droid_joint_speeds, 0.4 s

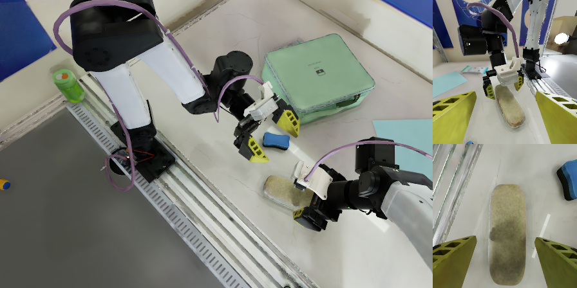R joints 35 90 50 -42 -28 -72, 181 -86 49, -18 45 -87, 94 33 -3, 84. L joints -29 88 20 58 65 10, 190 24 155, -8 -99 -8, -100 8 0, 85. Camera -89 -55 692, 31 30 -90, 71 -70 1

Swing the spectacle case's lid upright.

[-0.01, 0.02, -0.02, 0.03, 0.00, -0.01, 0.10, 0.00, 0.00, 0.00, 0.01, 0.01, 0.00, 0.09]
